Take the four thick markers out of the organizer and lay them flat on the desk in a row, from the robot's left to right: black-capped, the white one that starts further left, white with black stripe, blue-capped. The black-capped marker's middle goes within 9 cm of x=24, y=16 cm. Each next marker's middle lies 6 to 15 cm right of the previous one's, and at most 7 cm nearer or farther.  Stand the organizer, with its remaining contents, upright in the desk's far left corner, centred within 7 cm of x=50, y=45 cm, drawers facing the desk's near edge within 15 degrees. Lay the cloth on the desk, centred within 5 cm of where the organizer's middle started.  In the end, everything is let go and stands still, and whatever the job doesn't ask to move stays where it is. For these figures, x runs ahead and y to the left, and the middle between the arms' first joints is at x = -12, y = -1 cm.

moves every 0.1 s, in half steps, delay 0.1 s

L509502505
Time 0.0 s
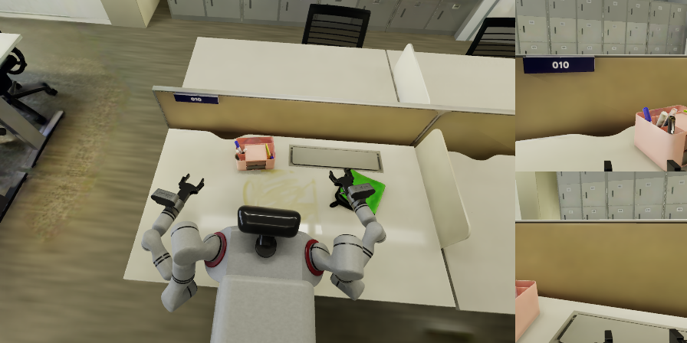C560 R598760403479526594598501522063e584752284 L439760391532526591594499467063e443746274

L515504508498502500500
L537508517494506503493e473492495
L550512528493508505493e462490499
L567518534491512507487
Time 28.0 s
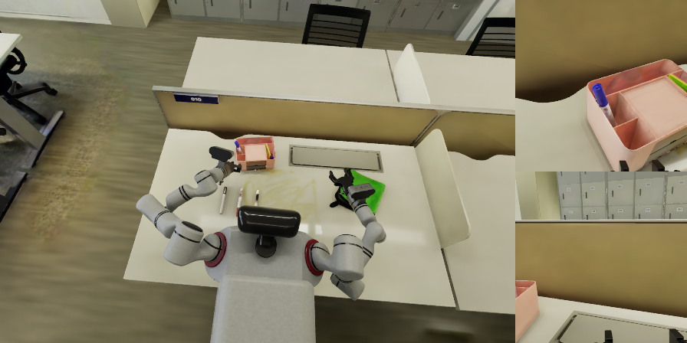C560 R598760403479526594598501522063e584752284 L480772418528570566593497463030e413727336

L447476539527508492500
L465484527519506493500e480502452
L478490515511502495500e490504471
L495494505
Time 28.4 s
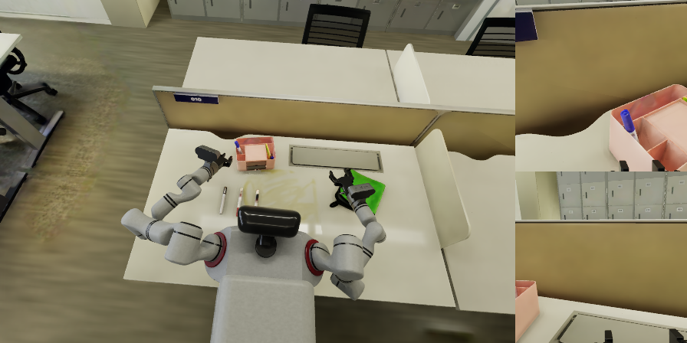C560 R598760403479526594598501522063e584752284 L471768425535556575591500458030e405726324

hold
hold
hold
L505500505501498496500
L507500511503498490500
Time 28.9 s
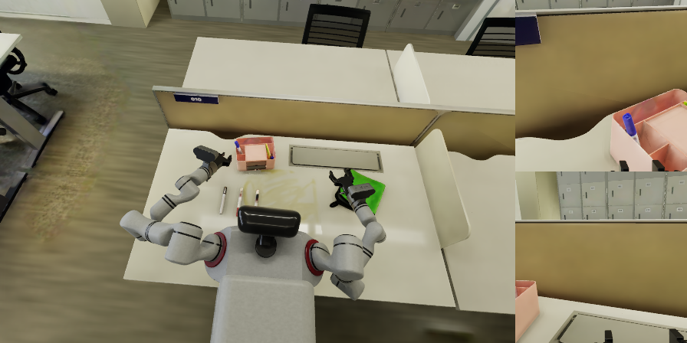C560 R598760403479526594598501522063e584752284 L471767426536554576591499458030e405727322

L513500523507494477500
L518500532510490470500
L521502536512488466500
L523498537512490464500
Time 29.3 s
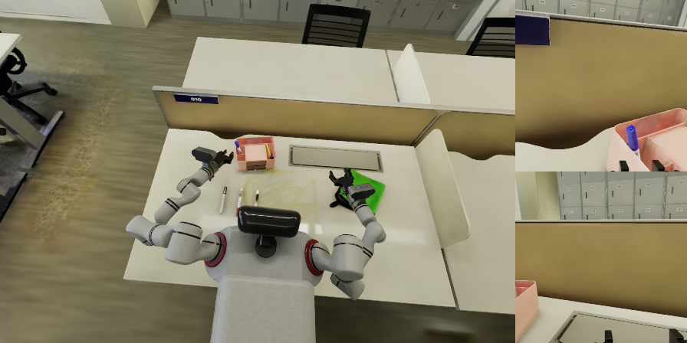C560 R598760403479526594598501522063e584752284 L473767431540543581592486462030e409733320

L523500539512490466500
L526500543512490466500e551540504
L530504545509494477500
L528506547504496487500
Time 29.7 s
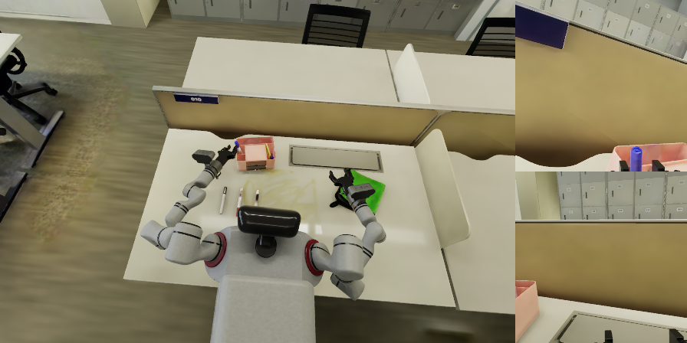C560 R598760403479526594598501522063e584752284 L477768440541527587589469467030e418741320

L527502535
L519500526
L510500513500500498470
L506498503500500498470
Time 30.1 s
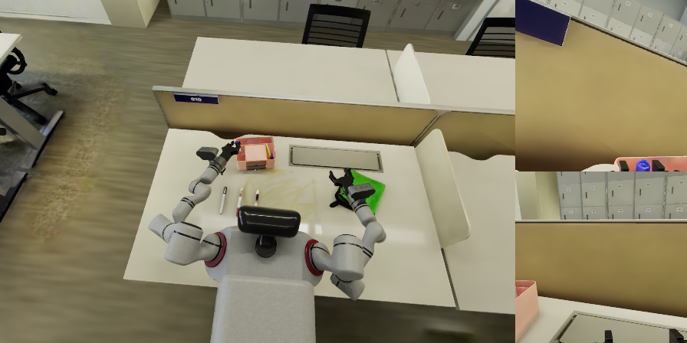C560 R598760403479526594598501522063e584752284 L480770446541525588589466468023e423742325

L504498499500500498484
L502498500500500500486
L502498500500500500486
L502498500500500500486
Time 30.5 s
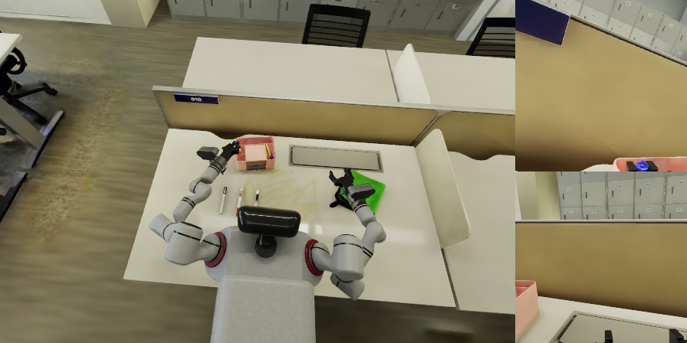C560 R598760403479526594598501522063e584752284 L481770447541525588588466468015e423742326

L500488502
L496480502
L487458508
L479442511
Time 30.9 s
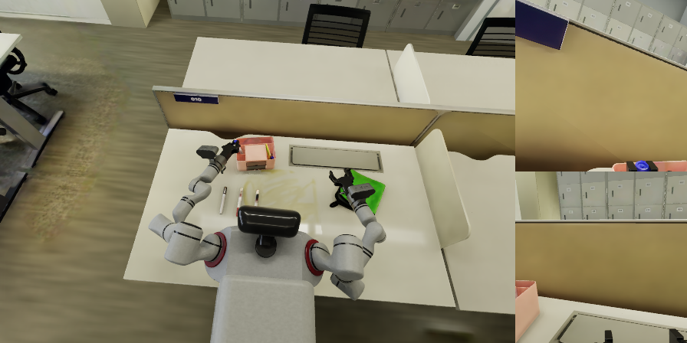C560 R598760403479526594598501522063e584752284 L480767447541525588588466468015e422741326

L472420514
L468410514
L470412514
L474426513
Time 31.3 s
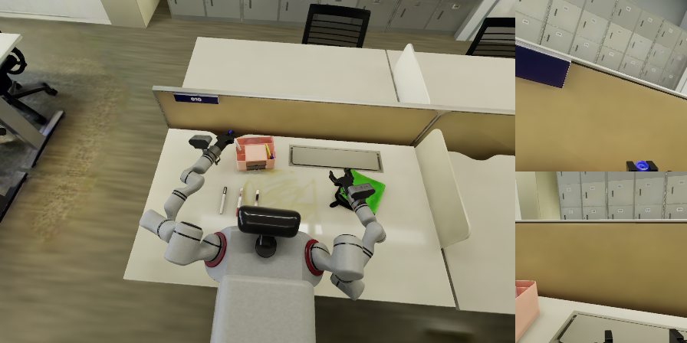C560 R598760403479526594598501522063e584752284 L475750449541524588588465468015e416735329

L481452509
L487468506
L494488503
L498494502
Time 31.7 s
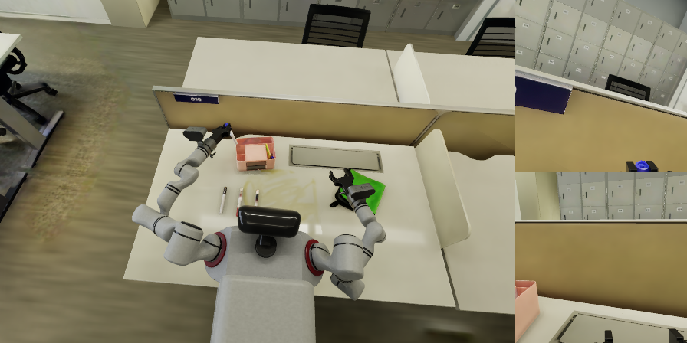C560 R598760403479526594598501522063e584752284 L472741451541525588588466468015e412730331

hold
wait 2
L503500496498502502490
L509500489497504504490
L521500477492508513490
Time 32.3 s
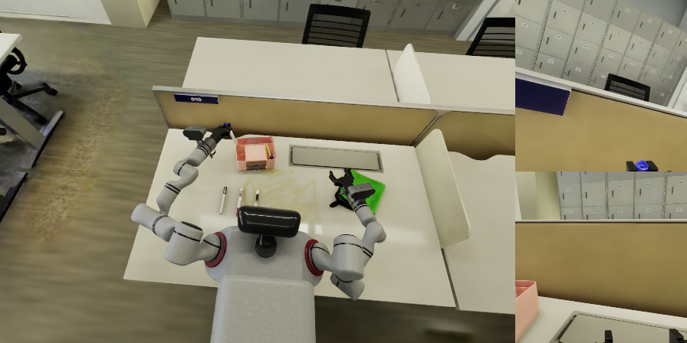C560 R598760403479526594598501522063e584752284 L472741450542526587588466468015e411728332

L530502466486510520490
L537500459483512526490
L540502452482514529490
L544500450482516529490
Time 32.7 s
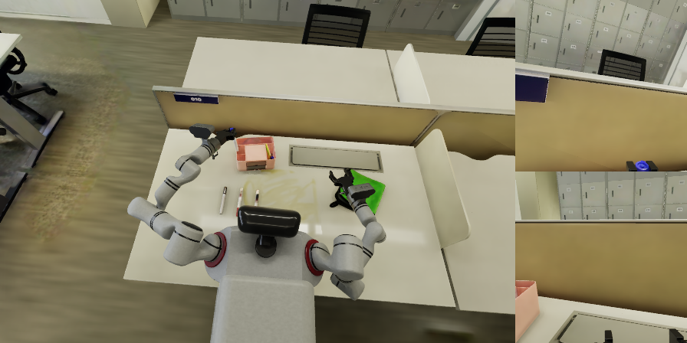C560 R598760403479526594598501522063e584752284 L479741443543541580590476464015e410722337

L542502450480516531490
L544502450480514531490
L550502447480514529490e540446561
L553514441478512529490e557454563
